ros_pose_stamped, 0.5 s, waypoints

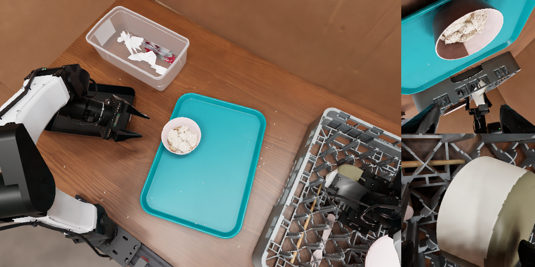R 419 -245 109, 34 4 -94, 94 5 34, 81. L 273 310 156, 41 -68 -60, 88 13 46, 45. Camera 133 27 773, 31 21 -93, 55 -84 -1
right_pose: {position: {x: 0.4193, y: -0.2451, z: 0.1089}, orientation: {x: 0.677, y: 0.715, z: 0.131, w: 0.111}}
right_gripper: {position: 0.0808}
left_pose: {position: {x: 0.2726, y: 0.3100, z: 0.1561}, orientation: {x: 0.654, y: 0.610, z: -0.091, w: 0.437}}
left_gripper: {position: 0.0452}

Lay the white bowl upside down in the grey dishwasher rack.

right_pose: {position: {x: 0.3883, y: -0.2452, z: 0.0990}, orientation: {x: 0.676, y: 0.721, z: 0.115, w: 0.096}}
right_gripper: {position: 0.0801}
left_pose: {position: {x: 0.2721, y: 0.3096, z: 0.1568}, orientation: {x: 0.655, y: 0.609, z: -0.089, w: 0.439}}
left_gripper: {position: 0.0464}
